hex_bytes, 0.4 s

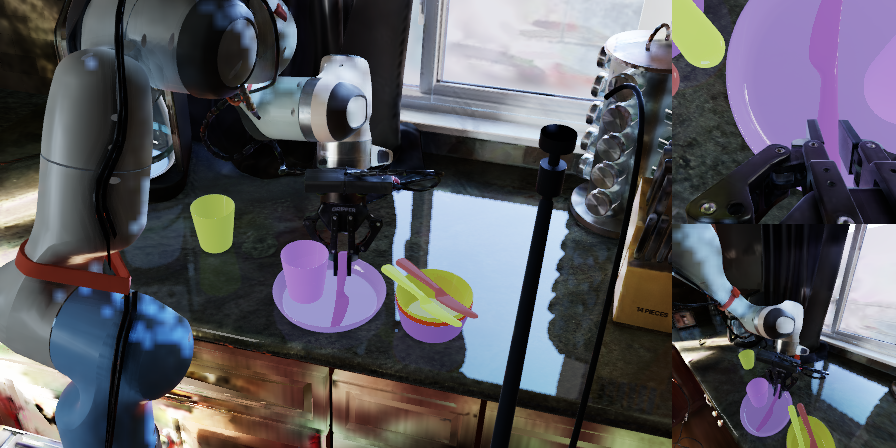R 11 860 1066, -1 92 -39, -100 1 3, 18. Camera 889, 0 59 81, 100 0 0

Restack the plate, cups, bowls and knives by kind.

86B7856078078017A0FFF
